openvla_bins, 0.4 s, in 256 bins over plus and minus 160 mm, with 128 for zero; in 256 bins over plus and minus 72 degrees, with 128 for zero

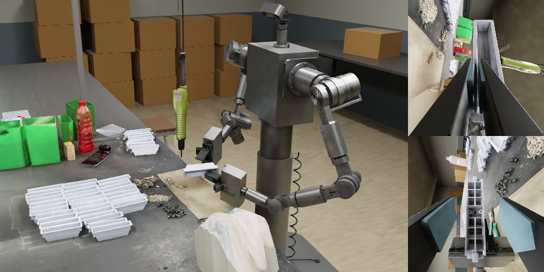R -14 107 1807, -47 55 -70, 0 79 62, 52. L 20 149 1771, -82 -36 45, 1 -79 -61, 4. Camera 871, 0 -94 -34

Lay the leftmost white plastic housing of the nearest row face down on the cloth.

122 136 118 128 129 129 157 128 128 128 128 128 128 0
